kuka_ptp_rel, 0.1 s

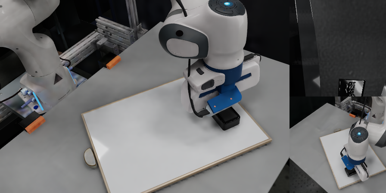R joints 5 19 9 -126 -4 144 90, 542 129 47, -1 0 -100, -49 -87 0, 48. Camera 792 -398 664, -49 52 -70, 79 60 -12

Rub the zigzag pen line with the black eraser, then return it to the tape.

PTP_REL {A1 0.08, A2 0.62, A3 -0.04, A4 0.95, A5 -0.08, A6 -0.33, A7 0.06}
GRIP(36.1)
